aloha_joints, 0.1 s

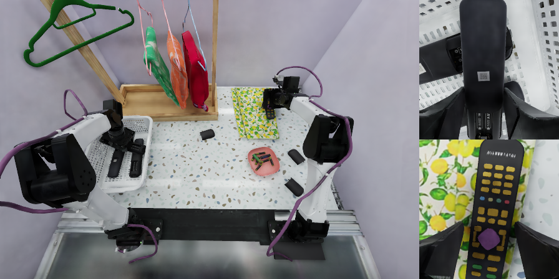R joints -2 141 112 -16 -5 -6, 619 -307 37, 72 8 -69, 10 -99 0, 65. L joints 13 107 71 -43 -22 -58, 347 422 45, 10 40 -91, 96 -28 -2, 50. Camera 29 26 703, 47 0 -88, 1 -100 0
[0.233, 1.863, 1.247, -0.742, -0.379, -1.013, 0.58, -0.032, 2.452, 1.958, -0.271, -0.087, -0.106, 0.76]

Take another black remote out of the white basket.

[0.230, 1.745, 1.356, -0.972, -0.378, -1.017, 0.09, -0.022, 2.345, 1.931, -0.373, -0.048, -0.019, 0.77]
